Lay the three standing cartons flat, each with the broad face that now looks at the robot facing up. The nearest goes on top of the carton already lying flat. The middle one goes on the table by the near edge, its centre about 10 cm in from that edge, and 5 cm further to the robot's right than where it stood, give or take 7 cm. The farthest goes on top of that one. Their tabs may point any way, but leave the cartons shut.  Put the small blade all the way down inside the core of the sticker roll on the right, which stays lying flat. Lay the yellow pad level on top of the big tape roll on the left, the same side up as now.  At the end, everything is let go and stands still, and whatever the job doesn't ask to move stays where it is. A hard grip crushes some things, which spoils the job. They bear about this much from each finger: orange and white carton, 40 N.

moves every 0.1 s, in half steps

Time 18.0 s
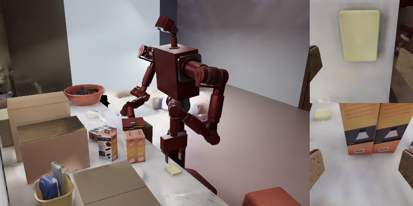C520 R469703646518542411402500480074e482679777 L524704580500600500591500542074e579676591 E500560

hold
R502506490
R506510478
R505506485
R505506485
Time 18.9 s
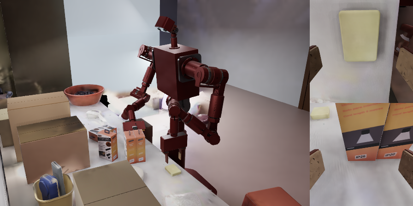C520 R471707638519542411402499479074e482678770 L524704580500600500591500542074e579676591 E500560

R507510477
R508510475500498500500
R504506482
R504504482
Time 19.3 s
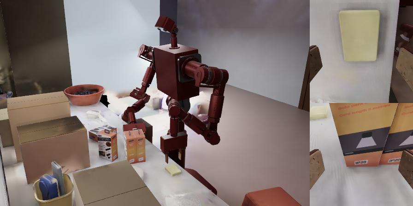C520 R472709634520542412402500478074e482677766 L524704580500600500591500542074e579676591 E500560

R507504477
R506502483
R503500484
R504502478
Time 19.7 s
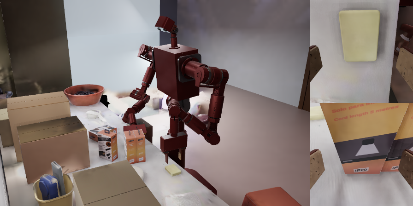C520 R473709630520542412402500478074e482677762 L524704580500600500591500542074e579676591 E500560

R507500477
R507500477
R505500476
R505500476
